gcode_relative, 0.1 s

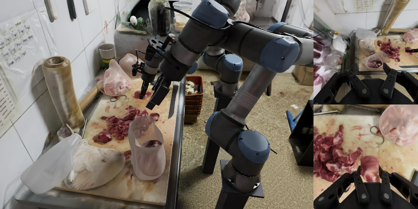R 518 -94 99, 30 1 -95, 6 -100 1, 56. L 375 386 442, 49 0 -87, -2 -100 -2, 88. Camera 275 928 861, 12 -77 -62, -99 -15 0

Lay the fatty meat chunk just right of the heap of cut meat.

T1 G91 G1 X-0.3 Y0.3 Z0.3 A-0.1 B-0.1 C0.1 S16.0
